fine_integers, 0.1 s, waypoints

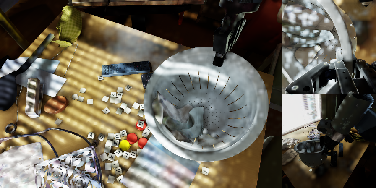R 586 201 202, 41 -5 -91, -69 63 -35, 16. Camera 852 13 554, -45 -1 -89, 1 100 -1
58618,20124,20157,-11690,24985,-3213,1636

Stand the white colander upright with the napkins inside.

54174,19149,17504,-15397,21775,-6209,133
